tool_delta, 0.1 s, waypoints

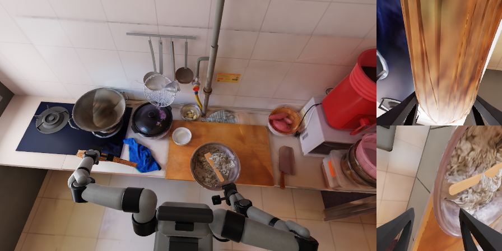R 234 1201 263, -14 88 45, -27 -47 84, 56. L -563 1239 478, -32 92 24, -15 20 -97, 58. Camera 1343, 1 87 49, 100 -2 0

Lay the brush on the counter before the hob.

R499500499500500500499 L466513526500501501460
